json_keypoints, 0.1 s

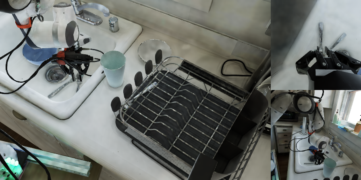R 460 -84 -136, -26 -6 -96, -22 97 -1, 31. Camera -128 -498 756, 54 13 -83, 23 -97 0
{"arm": {"points": [490.9, -76.1, -20.5, 465.7, -108.4, -136.1, 454.3, -59.1, -136.3]}}

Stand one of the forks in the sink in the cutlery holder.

{"arm": {"points": [479.1, -77.9, -50.8, 453.5, -109.9, -166.3, 442.3, -60.8, -166.5]}}
